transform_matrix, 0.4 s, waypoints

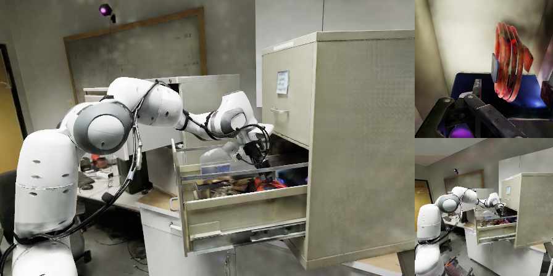R 651 -276 290, 23 -27 -94, 72 69 -2, 70. Camera -174 -568 662, 81 54 -24, 54 -84 -6
matrix: -0.650 0.723 0.234 0.651 0.672 0.691 -0.266 -0.276 -0.354 -0.016 -0.935 0.290; gripper: 0.070

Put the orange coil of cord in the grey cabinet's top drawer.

matrix: -0.647 0.717 0.257 0.660 0.661 0.697 -0.279 -0.288 -0.380 -0.011 -0.925 0.255
